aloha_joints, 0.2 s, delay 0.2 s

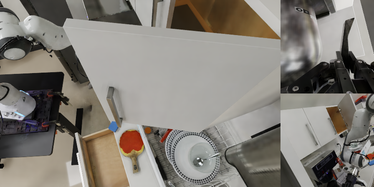R joints 11 34 13 -121 90 121 -139, 450 421 128, -13 93 -35, -97 -5 24, 16. Camera 706 -511 1120, 4 45 -89, 100 -8 0
[0.189, 0.585, 0.231, -2.116, 1.562, 2.119, -2.419, 0.19]

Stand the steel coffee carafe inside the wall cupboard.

[0.189, 0.520, 0.235, -2.167, 1.568, 2.129, -2.420, 0.00]
